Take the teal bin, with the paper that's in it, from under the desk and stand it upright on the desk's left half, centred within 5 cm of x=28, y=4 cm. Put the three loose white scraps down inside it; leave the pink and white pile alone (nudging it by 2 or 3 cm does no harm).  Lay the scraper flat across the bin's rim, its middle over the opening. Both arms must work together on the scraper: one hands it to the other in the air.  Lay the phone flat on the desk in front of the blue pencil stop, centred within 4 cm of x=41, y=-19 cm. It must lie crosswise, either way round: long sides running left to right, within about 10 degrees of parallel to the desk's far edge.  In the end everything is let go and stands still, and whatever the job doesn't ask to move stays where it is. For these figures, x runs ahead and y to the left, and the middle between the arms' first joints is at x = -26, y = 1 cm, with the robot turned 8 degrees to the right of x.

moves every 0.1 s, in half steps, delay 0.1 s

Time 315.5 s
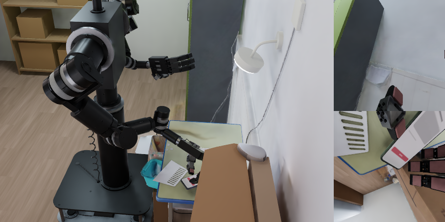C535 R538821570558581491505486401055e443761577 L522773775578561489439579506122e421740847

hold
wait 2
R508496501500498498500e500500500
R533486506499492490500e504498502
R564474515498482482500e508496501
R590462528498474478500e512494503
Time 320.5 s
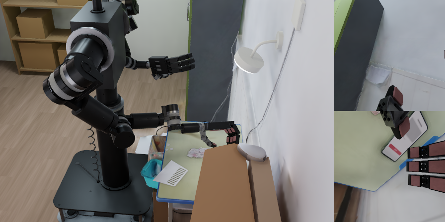C535 R576817620527584547590496456047e447755588 L522773775578561489439579506122e421740847

R501500494
hold
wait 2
R499504492e497504494
R493514471e491514477
R482524446500500502500e479524458
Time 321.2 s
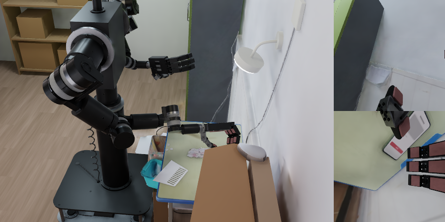C535 R576818617527584547590496456047e444757584 L522773775578561489439579506122e421740847

R470532425500500504500e467532441
R456536414500498504500e456536426
R442538414498492502500e444538412
R427534422500486504500e433534403
R411526437504484504500e424526398
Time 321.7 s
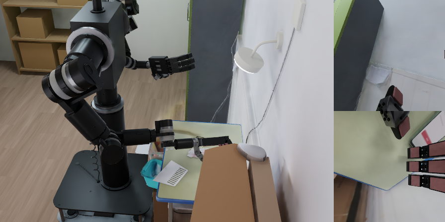C535 R562827596521585549593499462047e432765563 L522773775578561489439579506122e421740847

R396520453502478502500e416518393
R382516473502472504500e416506393
R374506490503472506500e416496397
R369500502502470504500e419488406
R377496512504470504500e429482419
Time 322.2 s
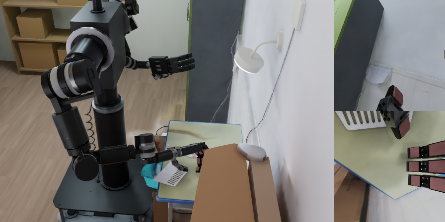C535 R530829591505584554599502488047e411767537 L522773775578561489439579506122e421740847

R391494514505476506500e442480434
R415494511502482504500e457482452
R449496508502488502500e475488473
R482498502e491496491
hold
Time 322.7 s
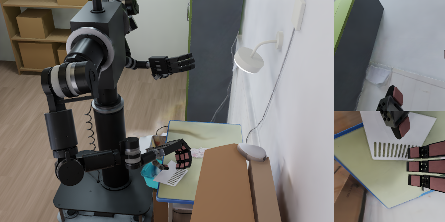C535 R511827594494582557600505503047e400763525 L522773775578561489439579506122e421740847

hold
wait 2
R500512496
R501524494
R501526492
R500516496
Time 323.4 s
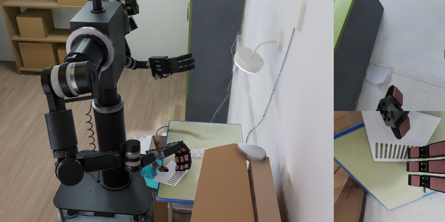C535 R511831592495582557600504503047e401763525 L522773775578561489439579506122e421740847

R500514500
R500518500
R493510491
R484502482
R481500478
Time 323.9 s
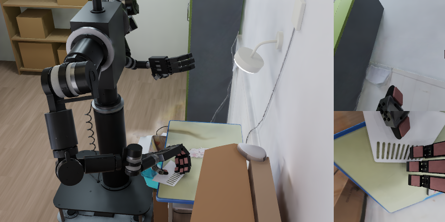C535 R509834590495582557600505503047e400763525 L522773775578561489439579506122e421740847

R483500478
R483502478
R481502478
R489500487
R489500487
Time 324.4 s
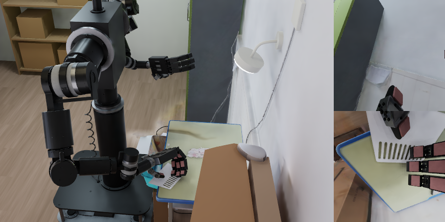C535 R505834585494582557600505503047e395761522 L522773775578561489439579506122e421740847

R484500480
R483502478
R483502478
R481500478
R481500478
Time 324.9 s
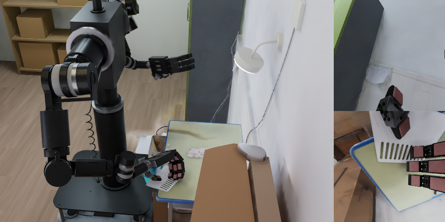C535 R501834579494582557600505503047e391759519 L522773775578561489439579506122e421740847

R489500487
R491500487
R486500479
R481502478
R481502478
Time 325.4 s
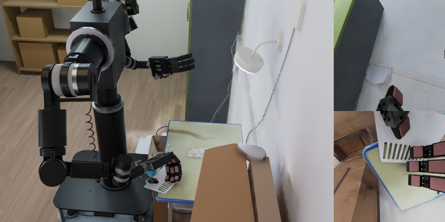C535 R497834575495582557600504503047e388757517 L522773775578561489439579506122e421740847

R483500478
R483500478
R489502487
R496488496
R500474498
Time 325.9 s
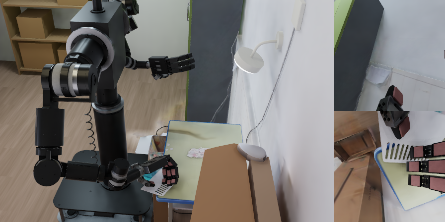C535 R494833571494582557600505503047e384754513 L522773775578561489439579506122e421740847

R480444500
R460418504
R474454501
R494492499
hold
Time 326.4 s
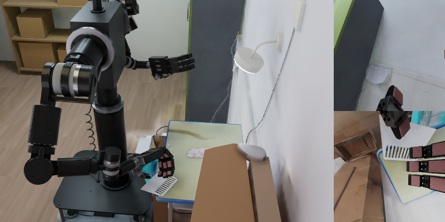C535 R489821571494582557600505503047e379749508 L522773775578561489439579506122e421740847

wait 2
R498502502e500500500
R497506508502500502500e500504504
R494512519e499508512
R493518531506500499500e500512518
R490522539508498497500e500514522
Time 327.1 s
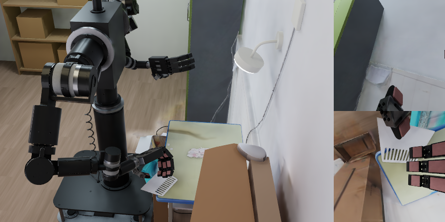C535 R488823575494581559600505503047e379750510 L522773775578561489439579506122e421740847

R487524548510500499500e501516526
R486526556512500499500e502520532
R487526562512500497500e500522538
R489524568512502497500e501522542
R488522572514504496500e501522546
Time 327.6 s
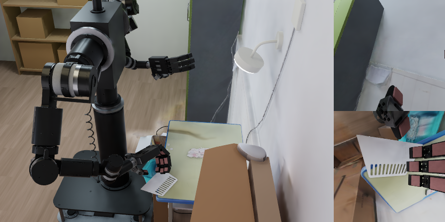C535 R485830590497575566600500504047e379755519 L522773775578561489439579506122e421740847

R490520574514506496500e501522548
R492518573513508494500e503522550
R494514573513510493500e502520554
R494514571511512495500e502518556
R497512565510514495500e502516558
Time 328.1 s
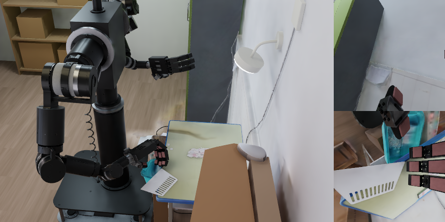C535 R483835610509567573600493495047e380761534 L522773775578561489439579506122e421740847

R498512559508516495500e502514558
R498514555504518496500e502512558
R497516549502520498500e502510558
R496516541502520500500e502508556
R494516535498520500500e502506554
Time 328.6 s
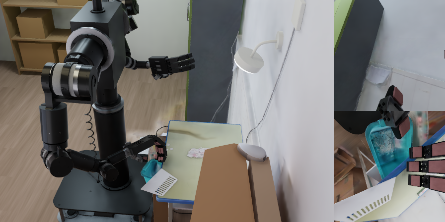C535 R483839623525565572597489477047e381764549 L522773775578561489439579506122e421740847

R493518527494520501500e502504554
R490520523494518503500e504502552
R488520517492516503500e503500548
R485518514490516503500e503500544
R485518512490514503500e504498540
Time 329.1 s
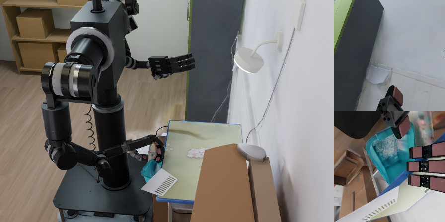C535 R480844627536572559591486461047e381765562 L522773775578561489439579506122e421740847

R487516509492512505500e504498534
R489512505492510505500e503498528
R489510505492508503500e503498524
R492508503494506503500e502498518
R496504502e501498510
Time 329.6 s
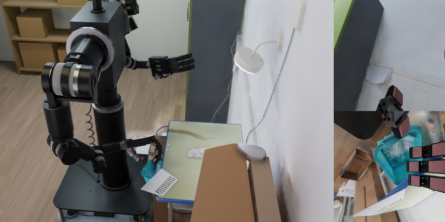C535 R477847628539577550588486454047e382764569 L522773775578561489439579506122e421740847

Re500500504
hold
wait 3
R500512500
R500524500
R502526502
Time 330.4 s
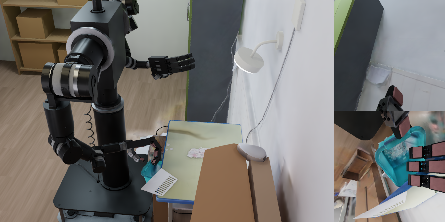C535 R477850628539577550588486454047e384764572 L522773775578561489439579506122e421740847

R504526502
R504526502500502498500
R502526500
R502520502
R508514499500500500487
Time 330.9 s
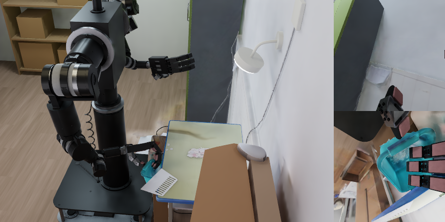C535 R478857628540577550587486453047e392765577 L522773775578561489439579506122e421740847

R511516495500500500487
R508508497500500500475
R504500500500500500473
R500498500500500500496
hold
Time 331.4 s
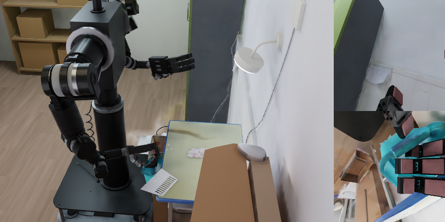C535 R479859628540577550587486453002e395765579 L522773775578561489439579506122e421740847

hold
R500498500
R500494500
R498490498
R486482498501496506500
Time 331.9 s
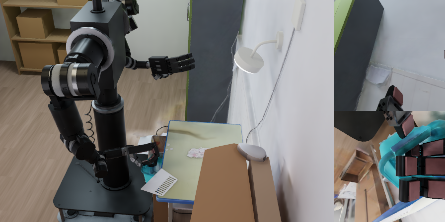C535 R479857628540577550587486453000e391765575 L522773775578561489439579506122e421740847

R473478497503492512500
R463468492504490514500
R457462493504490518500
R455452493506488519500
R457442493506486519500
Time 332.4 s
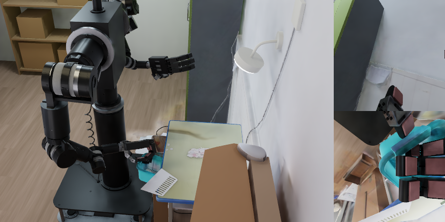C535 R469848627522580556592502462000e376762559 L522773775578561489439579506122e421740847

R457440493506486519500
R457440495506486521500
R457438493506486521500
R457438493506486519500
R477466496503492510500
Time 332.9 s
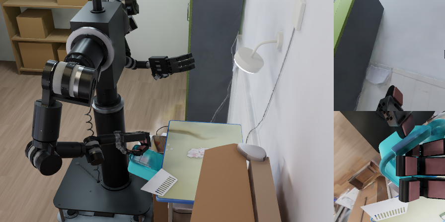C535 R457832626497578562594524476000e366758543 L522773775578561489439579506122e421740847

R498492498
hold
hold
hold
hold
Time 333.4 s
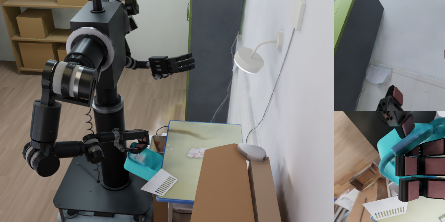C535 R457831625496578563594524476000e366757539 L522773775578561489439579506122e421740847

hold
R502498500
R504496500
R508494497502496502500
R512492497504494502500
R514490496
R514492496502496500500
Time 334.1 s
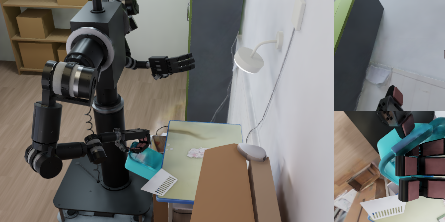C535 R458829625493577564595525479000e369758536 L522773775578561489439579506122e421740847

R508496499
R504498498
hold
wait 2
L502504496e502502498
L508518485499504506500e505506493
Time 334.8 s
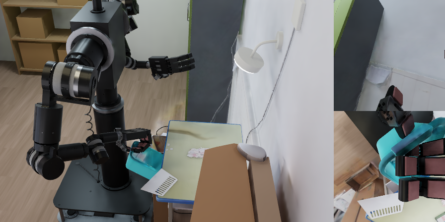C535 R460829625493576564595525481000e371758534 L522773775578561489439579506122e422741846

L517534470496508515500e509512491
L521548457494510519500e514520482
L524562443490512523500e519526476
L527572431489514527500e525530471
L525578421488516534500e529532467
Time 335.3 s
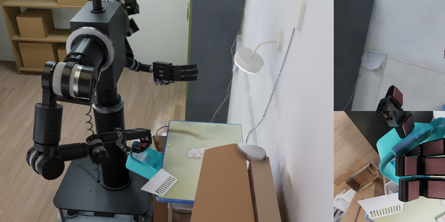C535 R460829625493576564595525481000e371758534 L528789761561575476424564508122e426746841

L521582413486516538500e530534462
L514584404486518540500e536534458
L505582395485520544500e539534455
L494574392483520546500e541532453
L484566391485520548500e543530451
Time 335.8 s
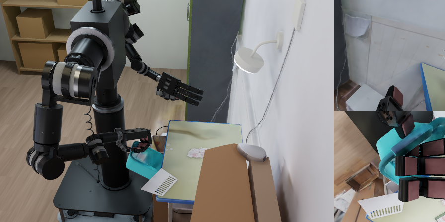C535 R460829625493576564595525481000e371758534 L529811736523587457407533516122e435754831

L474556390485520548500e545528449
L464542391483520550500e545524449
L454530396487522548500e545522449
L449514403487520548500e538520447
L444502412489518547500e539514449
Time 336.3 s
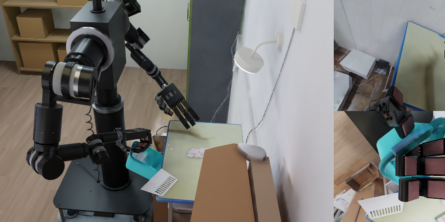C535 R460829625493576564595525481000e371758534 L516825704465576445408483536122e448761816

L445494424492520539500e539512453
L445486436494518537500e536508458
L448480445496516535500e532506462
L457480456497516527500e527504467
L464480468496512523500e521502474
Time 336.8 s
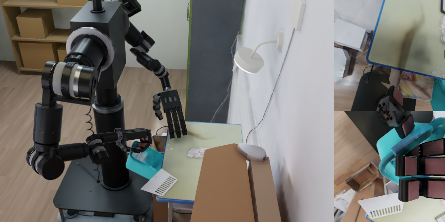C535 R460829625493576565595525481000e371758534 L501822687432554451427455552122e456763806

L476484479498508514500e514500482
L487492489499504508500e507500491
L496496496e504500496
hold
hold
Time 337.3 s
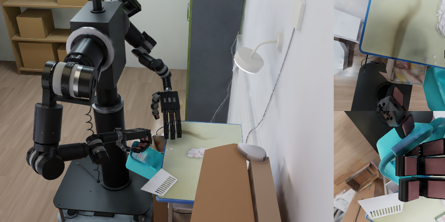C535 R460829625493576565595525481000e371758534 L497820684426548453433450555122e459763802

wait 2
L501508494500500500472
L501514490502500498472
L499514490
L499512490
L499510492
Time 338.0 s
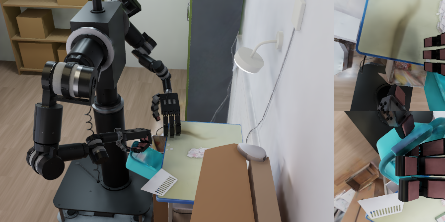C535 R460829625493576565595525481000e371758534 L497823682426549454432451555095e459764800

L499510492e490506483
L499510492e488508481
L499508494
L500508496
L500504496
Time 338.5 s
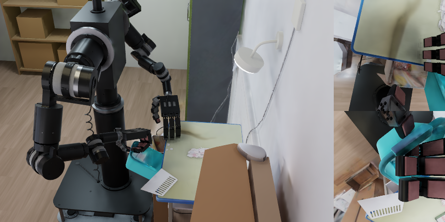C535 R460829625493576565595525481000e371758534 L497825681426549454432451555095e458765797

L500504498
L500506500
L500506500
L500506500
L500506498
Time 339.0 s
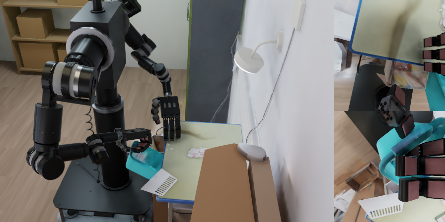C535 R460829625493576565595525481000e371758534 L497826680426549454432451555095e457765796

L500506498e491504491
L500504500e491504491
L498504500
L498506500
L500506500
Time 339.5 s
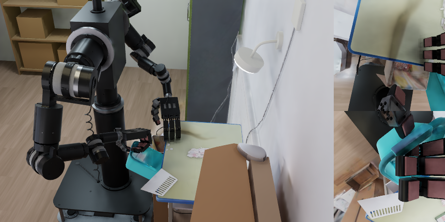C535 R460829625493576565595525481000e371758534 L497828680427549454432451555095e457766795

L500504500
L498504500
L500506498
L500506498
L498506500
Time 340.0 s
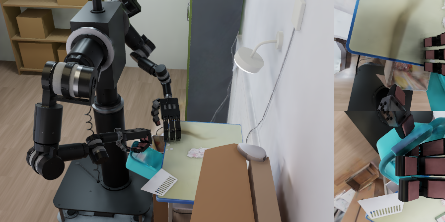C535 R460829625493576565595525481000e371758534 L497829680427549453432451555095e457766794

hold
hold
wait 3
L499498494
L499496488500500502500
L500498480
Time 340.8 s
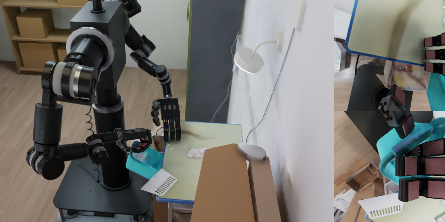C535 R460829625493576565595526481000e371758534 L497829678426549453433450555095e457766793

L503500475
L503500473
L503500472
L503500472
L501500474
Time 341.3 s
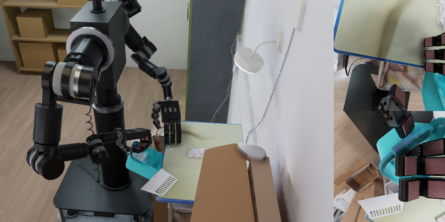C535 R460829625493576565595526481000e371758534 L498829672426549453433450555094e459766788

L501500474
L503500473
L503500473
L501500472
L501500472e496502468
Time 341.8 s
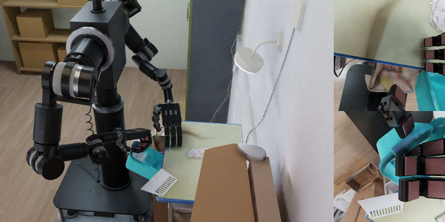C535 R460829625493576565595526481000e371758534 L499829665426549453433450555094e460766781

L503500473e496500468
L501500472
L501500474
L503500473
L495500474
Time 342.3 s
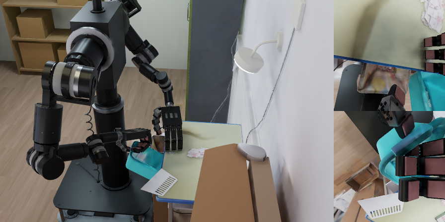C535 R460829625493576565595526481000e371758534 L499829656426549453433450555094e461766773

L485500475
L486500479
L486500481
L486500479
L486500479
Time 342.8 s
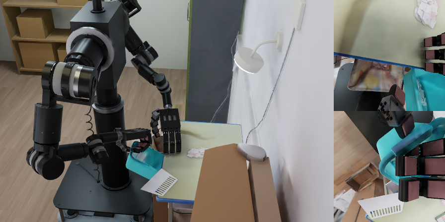C535 R460829625493576565595526481000e371758534 L496829650426549453433450555095e459766768

L486502479e483502478
L483502478e481500476
L484500480
L486500481
L485500477
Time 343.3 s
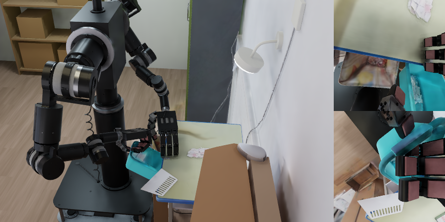C535 R460829625493576565595526481000e371758534 L492829645426549453433450555095e456766763

L486500479
L491486493
L498472502
L523464522500516498500
L543458540498530500500
